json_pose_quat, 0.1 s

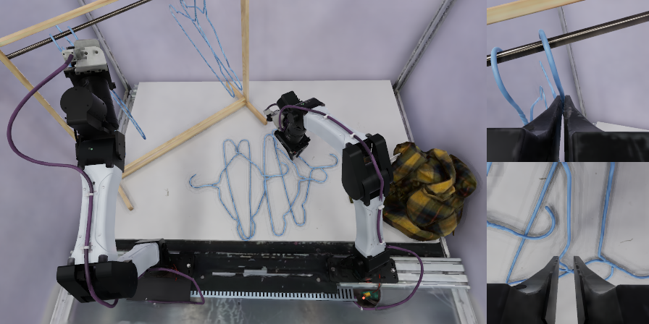R 371 -114 72, 14 12 -98, 62 -78 -1, 17. L 366 401 508, 89 32 32, 40 -89 -22, 3. Camera -160 16 962, 49 4 -87, 3 -100 -3
{"right": {"position": [0.371, -0.114, 0.072], "rotation": [0.033, -0.940, -0.329, -0.086], "gripper": 0.017}, "left": {"position": [0.366, 0.401, 0.508], "rotation": [0.233, -0.580, -0.035, -0.780], "gripper": 0.003}}

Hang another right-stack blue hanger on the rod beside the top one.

{"right": {"position": [0.378, -0.110, 0.055], "rotation": [0.036, -0.939, -0.329, -0.095]}, "left": {"position": [0.369, 0.402, 0.508], "rotation": [0.223, -0.593, -0.037, -0.773], "gripper": 0.000}}
